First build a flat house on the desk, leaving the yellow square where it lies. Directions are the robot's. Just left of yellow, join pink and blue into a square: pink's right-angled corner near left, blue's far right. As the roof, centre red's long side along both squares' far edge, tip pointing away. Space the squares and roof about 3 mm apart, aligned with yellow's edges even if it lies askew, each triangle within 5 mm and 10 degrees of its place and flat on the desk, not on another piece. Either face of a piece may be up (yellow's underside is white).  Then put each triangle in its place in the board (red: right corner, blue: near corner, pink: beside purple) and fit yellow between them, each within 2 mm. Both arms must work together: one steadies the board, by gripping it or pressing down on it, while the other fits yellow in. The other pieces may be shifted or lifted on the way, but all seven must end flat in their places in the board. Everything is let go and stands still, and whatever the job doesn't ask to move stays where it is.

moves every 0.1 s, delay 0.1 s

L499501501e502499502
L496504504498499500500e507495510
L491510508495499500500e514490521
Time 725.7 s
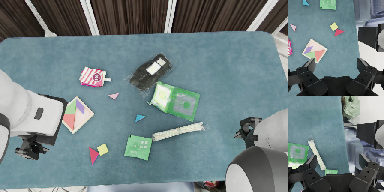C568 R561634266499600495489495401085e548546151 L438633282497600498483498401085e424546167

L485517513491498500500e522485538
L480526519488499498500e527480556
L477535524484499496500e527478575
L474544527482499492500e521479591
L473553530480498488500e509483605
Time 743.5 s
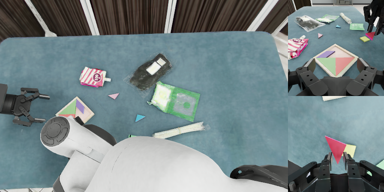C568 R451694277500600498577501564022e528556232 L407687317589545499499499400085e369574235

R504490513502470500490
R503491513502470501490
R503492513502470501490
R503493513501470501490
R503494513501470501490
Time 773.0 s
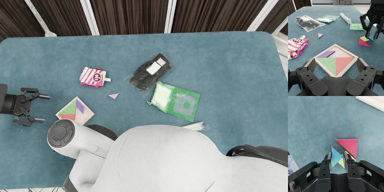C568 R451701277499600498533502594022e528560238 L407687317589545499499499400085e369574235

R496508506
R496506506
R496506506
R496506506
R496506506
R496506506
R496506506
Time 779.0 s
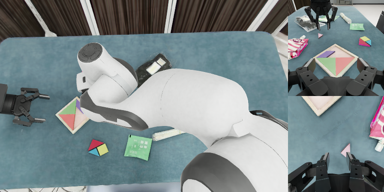C568 R466697332502600500484500599035e538578256 L407687317589545499499499400085e369574235

R499515514499496502500
R499516514499496502500
R499516514499496502500
R499514513499496502500
R499512513499497502500
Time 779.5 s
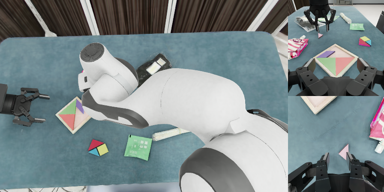C568 R467699333501600500482500598035e538580257 L407687317589545499499499400085e369574235

R498509512500497502500
R498507511500497502500
R498507510500497502500
R498506510
R498506508
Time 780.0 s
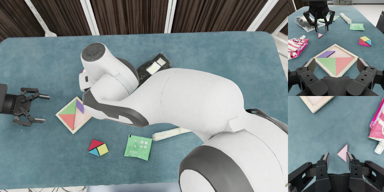C568 R467701334501600500481500598035e538582258 L407687317589545499499499400085e369574235

R498506506
R499504503
hold
hold
R499497499
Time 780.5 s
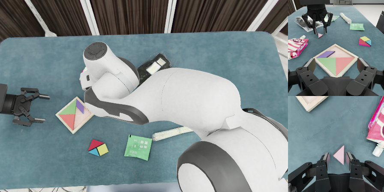C568 R467703336500600500479500598035e538584259 L407687317589545499499499400085e369574235

R499497499
R500497498
R501498498
R501498498
R502499498
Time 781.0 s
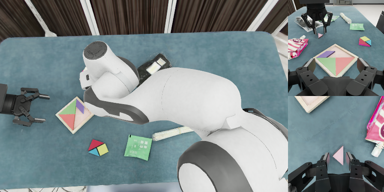C568 R466702336499600500479500598035e538584259 L407687317589545499499499400085e369574235

R501499498
R501499498
R502501498
R503502499500498499500
R503505499
R503507499
R503509499
R502511500
R502510500
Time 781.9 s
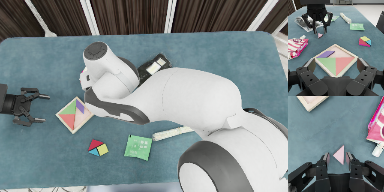C568 R467703336500600500478500597035e538584259 L407687317589545499499499400085e369574235

R501508501
R501506502
R501505502
R501505502
R501505502
R500504502
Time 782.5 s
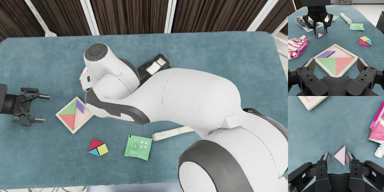C568 R467704336500600499478501597035e538585260 L407687317589545499499499400085e369574235

R499504502
R498502502
R497501502
R497500502
R498500502
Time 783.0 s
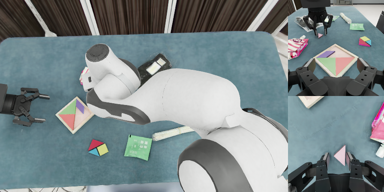C568 R467705336500600499477501597035e538586260 L407687317589545499499499400085e369574235

R498500501
hold
hold
R500499502
R500499502
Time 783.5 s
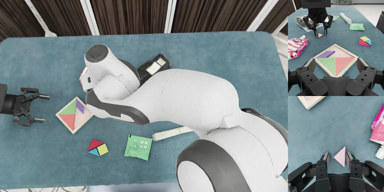C568 R467705336500600500477500597035e538586260 L407687317589545499499499400085e369574235

hold
hold
hold
hold
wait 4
R500500499499500500464
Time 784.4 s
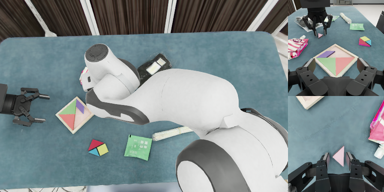C568 R467705337500600500477500597035e538586260 L407687317589545499499499400085e369574235

R500500499499500500464
R500500499499500500467
R500500499499500500477
R501500498499500500478
R501500498499500500478
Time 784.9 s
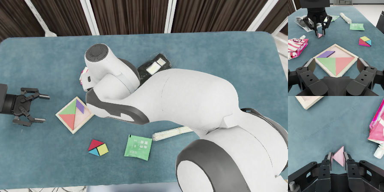C568 R467705337500600500477500597022e538586260 L407687317589545499499499400085e369574235

R501500498499500500478
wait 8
R500493499
R500486499
R498479494500501500490
R497474490501503500490
R496469478501506499490
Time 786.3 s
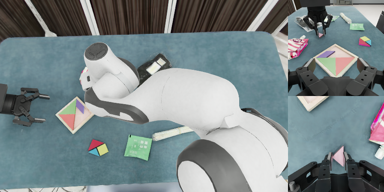C568 R466704336499600498477502597022e538585260 L407687317589545499499499400085e369574235

R495467466502509499490
R498471464502509498490
R499473458502510498490
R500475455502511499490
R499477452503513499490
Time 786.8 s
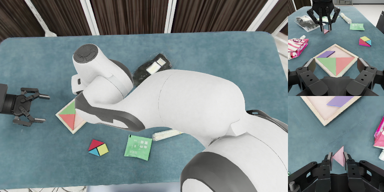C568 R461696326499600497484503599022e538578255 L407687317589545499499499400085e369574235

R502482463503510499490
R501483463504511500490
R499485461504512500490
R497485455504514501490
R495486450504514500490
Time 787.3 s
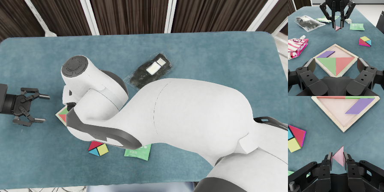C568 R458691313500600496495504600022e537569249 L407687317589545499499499400085e369574235

R494487448504514500490
R495488448505515500490
R499490463505512500490
R500493464505512500490
R499495462505513500490
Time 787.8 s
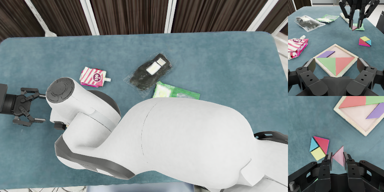C568 R453688296501600496508504600022e535562242 L407687317589545499499499400085e369574235

R497497457504514501490
R498497465504511501490
R499498468504510501490
R500499472504510501490
R501500474504510501490
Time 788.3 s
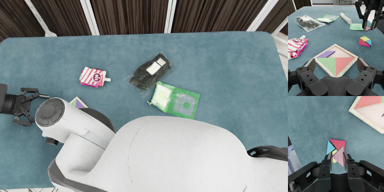C568 R450688283501600496519504598022e533558237 L407687317589545499499499400085e369574235

R501501476504509501490
R501500479504508501490
R502499485504507501490
R503500489504506502490
R503502491504506502490
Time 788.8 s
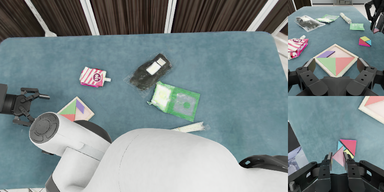C568 R448689276502600496525503597022e531556234 L407687317589545499499499400085e369574235

R503504492504505502490
R503505492504505501490
R503505492504505501490
R503505494504505501490
R503503497504504502490
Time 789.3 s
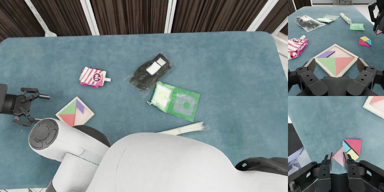C568 R447690272501600496528504596022e530556234 L407687317589545499499499400085e369574235

R504502499504503502490
R504501501504503502490
R504501501504503501490
R504501501504503501490
R504500501504502501490
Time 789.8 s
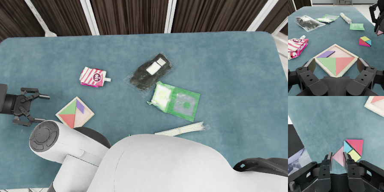C568 R447691272501600496529503595022e530556233 L407687317589545499499499400085e369574235

R504499501504501500490
R503498501
R502498501
hold
hold
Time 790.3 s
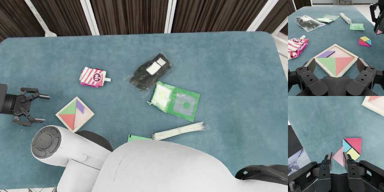C568 R448691272500600500531500595022e530555232 L407687317589545499499499400085e369574235

hold
R500502501
R499502500
R499502500
R499502499
R499502499
R498502499
R498512500
R498520500
R497525500
R496524500
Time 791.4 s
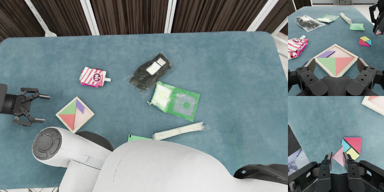C568 R449693272501600501530499595022e529556232 L407687317589545499499499400085e369574235

R495521501
R494516503
R494513505
R493511505
R493510506
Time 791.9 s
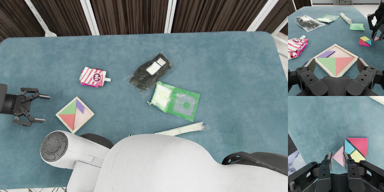C568 R450700271501600500530500595022e527559236 L407687317589545499499499400085e369574235

R493509505
R493506505
R494504505
R494503505
R494502505
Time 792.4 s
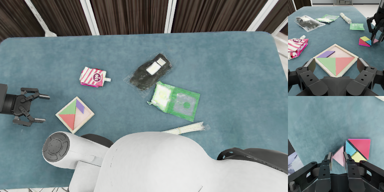C568 R450703270501600500530500595022e526561237 L407687317589545499499499400085e369574235

R494502505
R494503505
R494502505
R495502505
R495501504
R496501504
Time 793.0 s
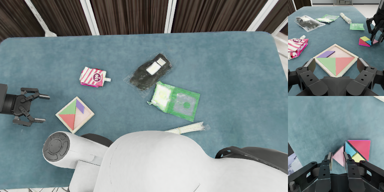C568 R449704271501600500530500595022e526561238 L407687317589545499499499400085e369574235

R496500503
R498500502
hold
hold
hold
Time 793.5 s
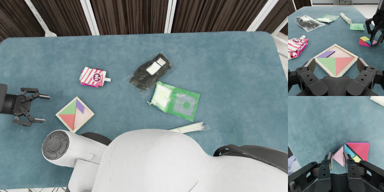C568 R448704272500600500531500595022e526562238 L407687317589545499499499400085e369574235

hold
R501500500
R501501500
hold
hold
hold
hold
R500500501
R500501501
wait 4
R499500500
R498500500
hold
hold
R500500500499500500514
R501500500499500500509
R501500500499500500509
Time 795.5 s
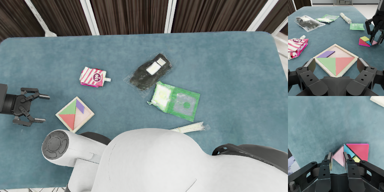C568 R448704272500600500531500595025e525562239 L407687317589545499499499400085e369574235

hold
hold
hold
hold
hold
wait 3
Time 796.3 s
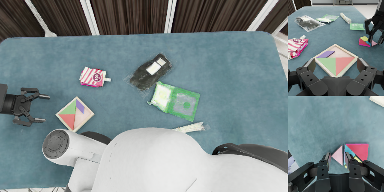C568 R448704273500600500531500595030e525562239 L407687317589545499499499400085e369574235

hold
R500499498
R499492498
R500484498
R500477499
R502472501
R503469502
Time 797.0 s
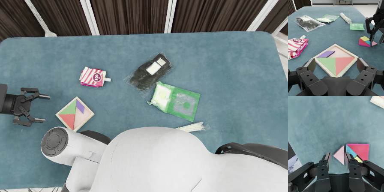C568 R447702272499600498531502595030e527562239 L407687317589545499499499400085e369574235

R505468501
R506475500
R507483499
R507491498
R508495497
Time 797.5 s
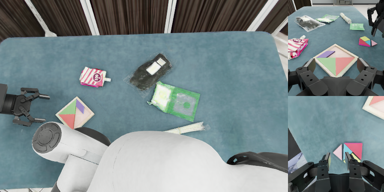C568 R446694273499600498531502595030e529558235 L407687317589545499499499400085e369574235

R508497497
R507496498
R505496499
R503496500
R501498500
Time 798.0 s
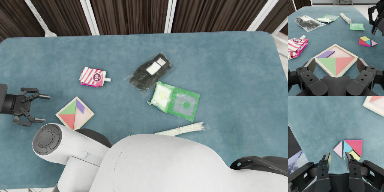C568 R448693272500600499531501595030e529557234 L407687317589545499499499400085e369574235

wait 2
R499502500
R498502500
R498502501
R498502501
R498502501
R498502501
R498502501
R499501501500503498480
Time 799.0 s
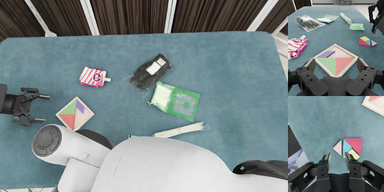C568 R448692272501600499531501595030e529556233 L407687317589545499499499400085e369574235

R500500502500506496480
R502500502499511492483
R502500502498514488492
R501503503498517486500
R499507504497517486500
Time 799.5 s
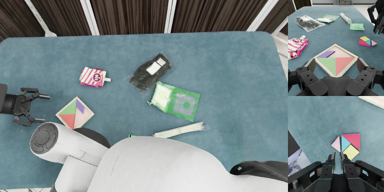C568 R451693272507600497538500592010e528557233 L407687317589545499499499400085e369574235

R499514504497516487500
R498517504497515488500
R498518504497513490500
R496513504498509493500
R495511504499507495500
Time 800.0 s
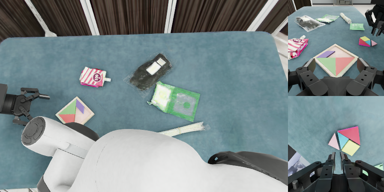C568 R452697273519598491552497585010e524561236 L407687317589545499499499400085e369574235

R496508504500505496500
R496508503501504496500
R497508503501504496500
R497508503501503497500
R497506503501503497500
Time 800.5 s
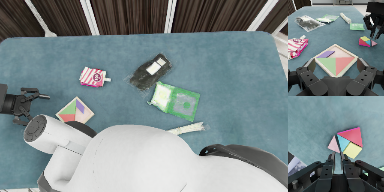C568 R452700273521597489555498584010e522564239 L407687317589545499499499400085e369574235

R497503504502503497500
R496501505502502497500
R496500505502502497500
R496500505502502497500
R497500505502502497500
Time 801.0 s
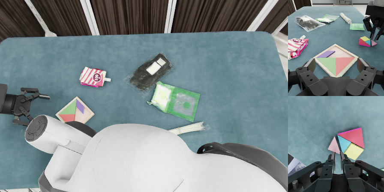C568 R452702272521597488555498583010e521565239 L407687317589545499499499400085e369574235

R497500504502501498500
R498500503
R500501503
R501501502
R501500502
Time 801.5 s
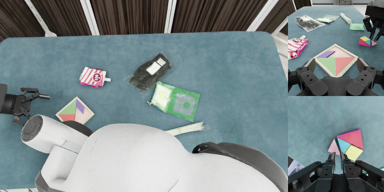C568 R451702273523597489557496582010e520566239 L407687317589545499499499400085e369574235

R501500501
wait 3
R500500499
R500501499
R500504499
R500506499
R500505499
R500504499
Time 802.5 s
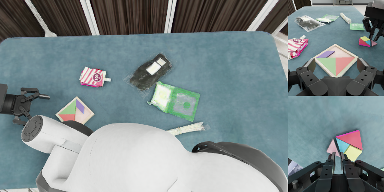C568 R451702274523597489556495583010e520566240 L407687317589545499499499400085e369574235

R499503500
R499502500
hold
hold
hold
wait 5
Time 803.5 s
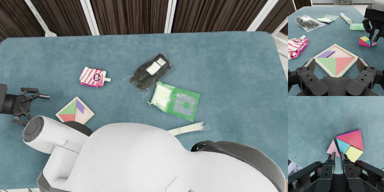C568 R451703273523597489556496583010e520567240 L407687317589545499499499400085e369574235

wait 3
R501501499
R501501498
R502502498
R502502498
R502503498
R502503498
R502503498
R502502498
R502502498
R502502498
R502502498
R502502498
R502502498
R502502498
R502502498
R502502498
R502502498
R502502498
R502503498
R502503498
R502503498
R502503498
R502503498500501500490
R502503498500501500490
R502503499500500500492
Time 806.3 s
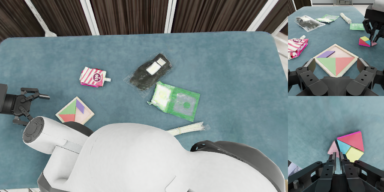C568 R451704273523597490556495582004e520567240 L407687317589545499499499400085e369574235

R503502500
R503502500
R503502500
R503502500
R503502500
R503502500
R503502500
R503501500
R503500500
R503498500
R503496500
R503491500
R503486500
R503486500
R503486500
R503486500
R503487500
R503488499
R503491498
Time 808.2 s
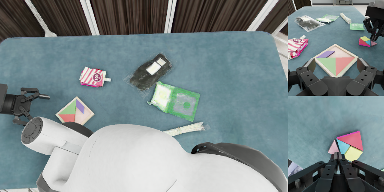C568 R451702274522597491556494582001e520566239 L407687317589545499499499400085e369574235

R503494497
R503497497
R501500498
hold
hold
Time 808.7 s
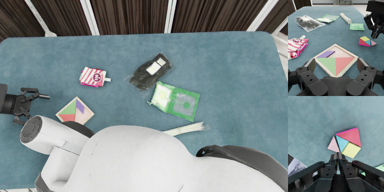C568 R452700273523597490557495582001e521564238 L407687317589545499499499400085e369574235

R499502500
R498502500
R498502500
R498502500
R498502501
R499502501
R499502501
R498495501
R498487501
R498480501
R500474502
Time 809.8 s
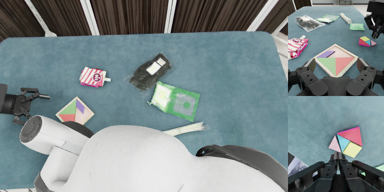C568 R451699272523597489556496582001e521564238 L407687317589545499499499400085e369574235

R501477503
R502482503
R503489502
R503493501
R503495501
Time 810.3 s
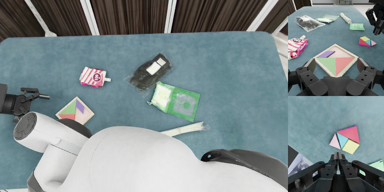C568 R451694273522597489557496582001e522562236 L407687317589545499499499400085e369574235

R503495501
R502496501
R502497500
R502499499
R502500498
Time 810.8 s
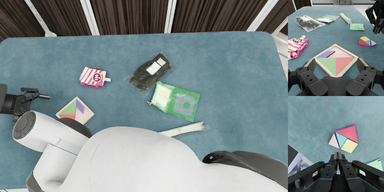C568 R451693274523597490556496582001e523561236 L407687317589545499499499400085e369574235

R502501498
hold
hold
hold
hold
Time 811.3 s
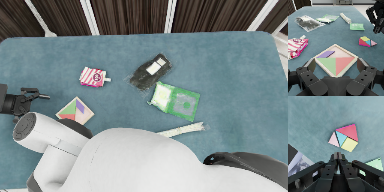C568 R452693273523597490556495583001e523561236 L407687317589545499499499400085e369574235

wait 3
R498500504500496500534
R497499507500491501534
R496499512501483501531
R495498517501478501522
R494499521502474501514
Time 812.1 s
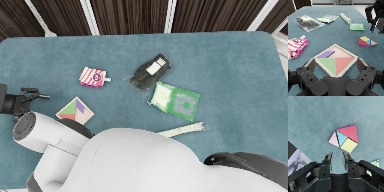C568 R452693273523597490549497587026e523561235 L407687317589545499499499400085e369574235

R493500523502472501505
R492502524502471502500
R491504524502471502500
R490507524502471502500
R489509524502472503500
